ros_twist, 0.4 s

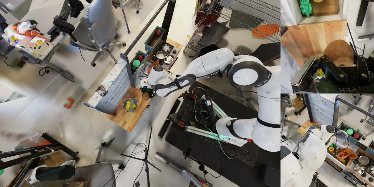R 640 89 207, -1 38 -92, -100 6 4, 63. Camera 558 315 1152, 14 -22 -96, -85 -53 0

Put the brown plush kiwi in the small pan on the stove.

twist: {linear: {x: 0.026, y: -0.110, z: 0.023}, angular: {x: 0.01, y: 0.01, z: -0.44}}
gripper: {position: 0.023}
